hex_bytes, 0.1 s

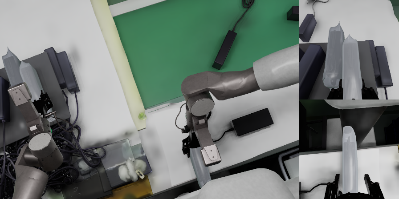R 153 1190 105, 11 87 -48, -97 0 -23, 53. L -348 1109 265, -30 62 73, 92 0 38, 32. Camera 1255, 0 97 22, 100 0 0

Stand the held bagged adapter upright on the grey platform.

7F37FB80F8008008003A7800800800800800800FFF
